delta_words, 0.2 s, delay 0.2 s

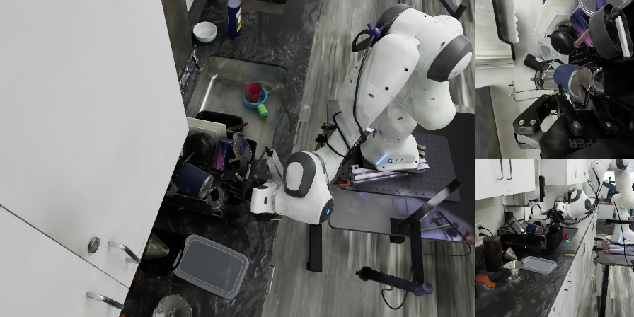R -47 944 468, -78 43 45, 37 90 -22, 36. Camera 1187, 0 86 50, 100 0 0

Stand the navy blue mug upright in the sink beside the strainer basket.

R left 16 down 3 near 3 tipaway 2 ccw 1 tipleft 3 close 1
